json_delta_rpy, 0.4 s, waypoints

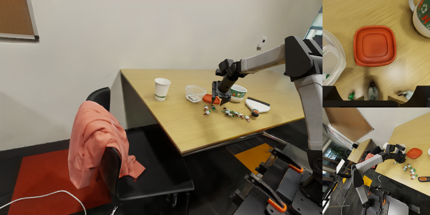R 465 -255 39, 36 -42 -83, -73 -68 2, 46. Camera 125 531 410, 60 -62 -50, -64 -75 16

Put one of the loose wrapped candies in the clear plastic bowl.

{"arm": {"position": {"x": 5.6, "y": -0.7, "z": -24.1}, "rotation": {"roll": 0.6, "pitch": -0.3, "yaw": 2.2}, "grip": 0.64}}
